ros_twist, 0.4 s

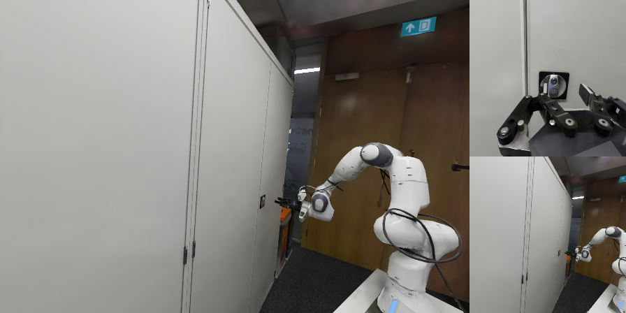R 673 -3 309, 92 39 5, 38 -92 5, 61. Camera -131 963 686, 81 -58 -8, -58 -81 7

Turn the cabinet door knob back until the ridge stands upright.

twist: {linear: {x: -0.030, y: -0.014, z: 0.009}, angular: {x: -0.01, y: 0.00, z: 0.00}}
gripper: {position: 0.060}
